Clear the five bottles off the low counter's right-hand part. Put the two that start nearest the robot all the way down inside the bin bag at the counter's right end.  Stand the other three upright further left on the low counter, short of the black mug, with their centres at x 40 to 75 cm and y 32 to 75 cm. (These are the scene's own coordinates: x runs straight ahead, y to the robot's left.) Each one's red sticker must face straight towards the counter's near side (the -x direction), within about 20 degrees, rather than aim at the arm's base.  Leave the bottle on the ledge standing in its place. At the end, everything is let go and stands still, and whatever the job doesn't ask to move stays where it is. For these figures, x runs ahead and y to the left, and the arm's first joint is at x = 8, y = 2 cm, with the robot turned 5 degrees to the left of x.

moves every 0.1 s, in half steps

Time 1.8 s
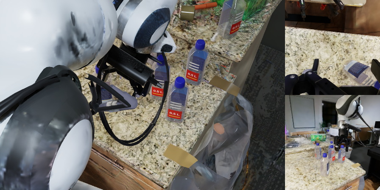C552 R480671386467593487416477548088e461560293

R517496506502494496474
R533492510504488493474
R580482524508470484476
R620472538513458475486
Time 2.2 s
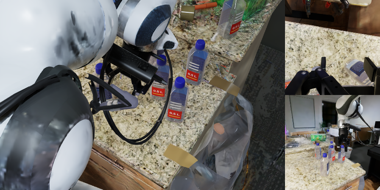C552 R485670387472595487411480541064e461560293

R661462554519446471495
R682458565522438469500
R684460565524438470500
R677462562523440471500
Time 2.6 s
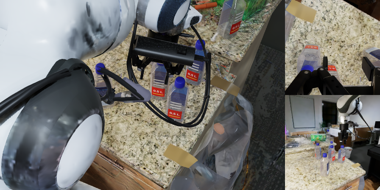C552 R509664394490599494401491512062e464560297

R640470550518452478500
R607478540513464482500
R567486527508478488500
R540492518504486493500
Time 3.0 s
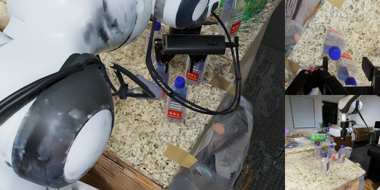C552 R522661399498600500400498496062e466560300

R523494512500492496500
R520496510500494496500
R518496509
R516496508
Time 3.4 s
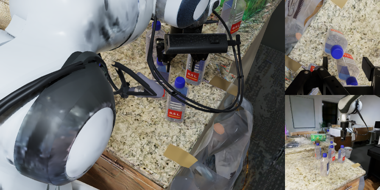C552 R523661399499600500400499494062e466560300

R514496507
R511498505
R508500502
R504500500
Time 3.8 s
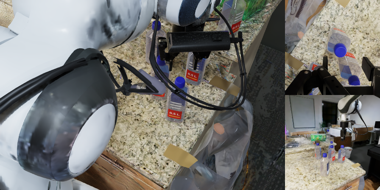C552 R525660400500600500400500492062e467560301

hold
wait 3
R498516499
R497534501
R497568501
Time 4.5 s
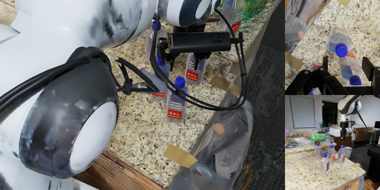C552 R526661401501600500400501492062e467560302

R496598500
R494600499
R494590499
R494556499
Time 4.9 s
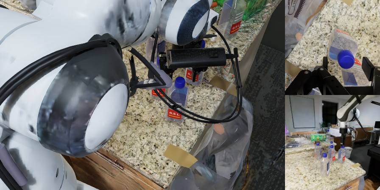C552 R526675401501600499400501492062e469561307

R492528498
R492510498502500501460
R490504497504500502460
R490502497504500502460
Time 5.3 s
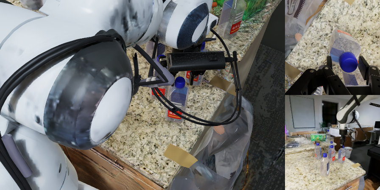C552 R526677402501600499400501492050e470561309

R489502495501502503460
R489504495501502503460
R489504495501502503469
R489486495501502503469
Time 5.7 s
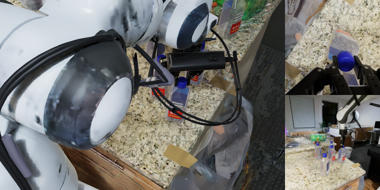C552 R526677402501600499400501492031e470561309

R489470495501502503469
R510448489501494503490
R532428485501484503490
R582436474500466504490
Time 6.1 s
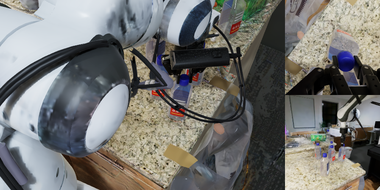C552 R529673401502600501401502487031e470561307

R626452467498450504490
R660474462496438503490
R675490463496432504490
R670500473494432504490
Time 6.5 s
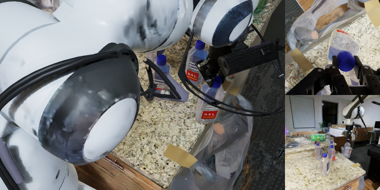C552 R552668394502600503409503458031e474561309

R661504482494434504490
R623504495494448504490
R590502503496462504490
R551500510495476506490
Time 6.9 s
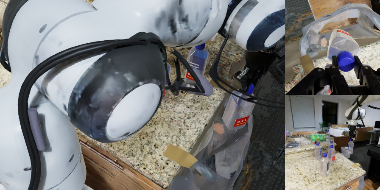C552 R571669390503600501423503437031e481564317

R522496513497488505490
R507492513497494505490
R499490511497498505490
R498490508499498506490
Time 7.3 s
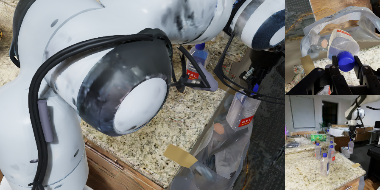C552 R573669391502600501425502434031e483565319

R498492508
R498494508
R500498504
hold
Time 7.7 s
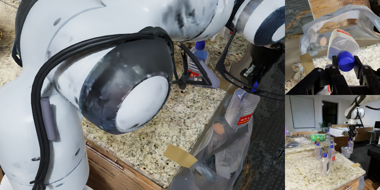C552 R572668392500600500426500433031e483565320

hold
hold
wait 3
R501514498
R500530500
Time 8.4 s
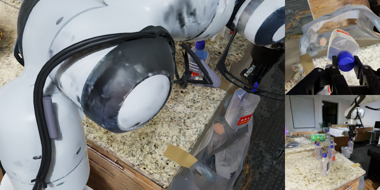C552 R573669392500600500426500433031e483565320

R502574501
R504614502
R506658501
R507684499
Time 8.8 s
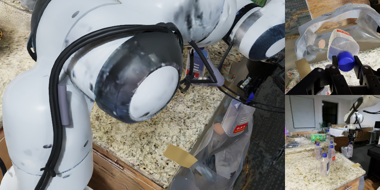C552 R573680392498600500425499433031e486567324

R506696501
R506698501
R505696503
R505692503
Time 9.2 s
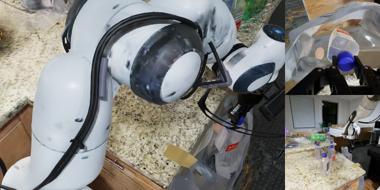C552 R573713391498600499425498434031e495577337

R504684504
R504678504
R508662506
R513648511503500495490
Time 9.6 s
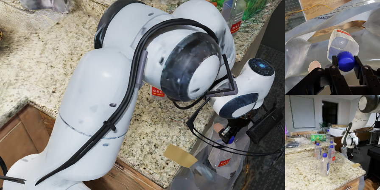C552 R571739390497600499425497434031e504590347

R516640513503500495490
R515634514503498495490
R515620514503498495490
R515608514504498493490
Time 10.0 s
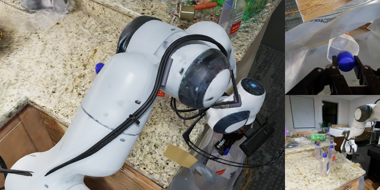C552 R571756390497600498425497434031e511602352

R514584516505500494490
R513564515505500494490
R513538515504498496515
R512518513504498496515
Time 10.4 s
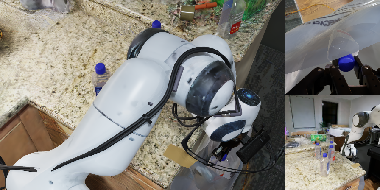C552 R572769390497600498425497434035e515611354

R512506513505498494515
R508498511505498494509
R504498509504498496500
R503498508503498495500
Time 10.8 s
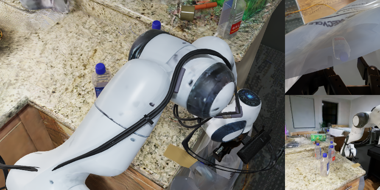C552 R573769391498600499425498434047e516612354

R503498508
R502500505
hold
hold
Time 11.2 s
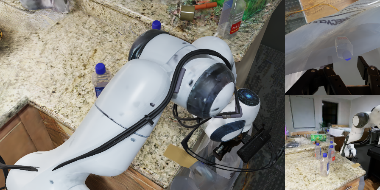C552 R574769392500600500426500433047e516612355

R497500496
R496498496
R497498496
R496498498
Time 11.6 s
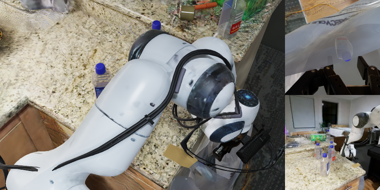C552 R573769391500600500426500433047e516612355

R498496499
R498496499
R500496500
R500496500
R500496500
R500496500
R501496498
R501496498
R501496498
R501496498
R500498496
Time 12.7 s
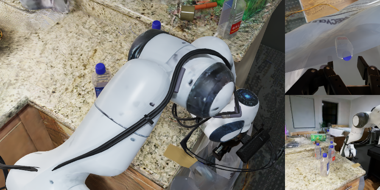C552 R573769392500600500426500433047e516612355

R500498496
hold
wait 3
R499486502
R499470502
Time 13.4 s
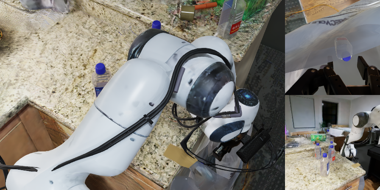C552 R573768391501600500426500433047e515611354

R499428502
R496390498
R493350496
R489320495500504504500
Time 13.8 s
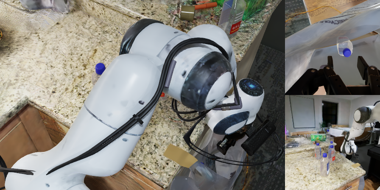C552 R575758392502600500427502432047e512604353

R483306494500504504500
R480300490499504506500
R479304489497504505500
R479308489498504504500
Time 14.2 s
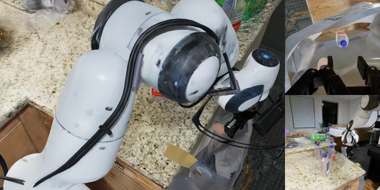C552 R576729393501600501427502432047e503586344

R480312490
R482314491
R484314492
R487314494
